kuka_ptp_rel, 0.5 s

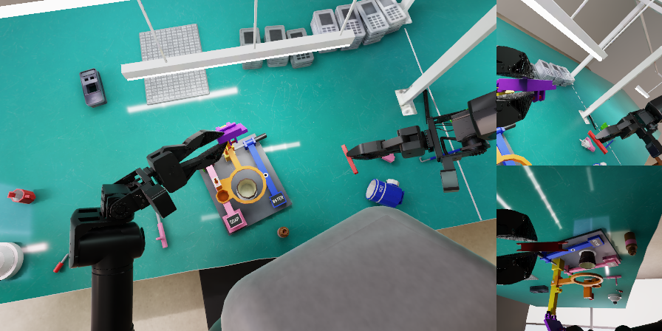R joints -47 -80 68 -89 61 -60 -25, 336 -266 151, 13 84 -53, 9 52 85, 13. L joints 9 24 1 -120 -10 -15 -58, 407 63 262, 41 -89 -22, -72 -17 -67, 16. Camera 168 51 861, 27 -6 -96, -21 -98 0

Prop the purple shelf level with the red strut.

R: GRIP(0.0)
L: PTP_REL {A1 -0.09, A2 -0.50, A3 0.12, A4 -0.65, A5 3.06, A6 3.97, A7 -1.31}
L: GRIP(0.0)
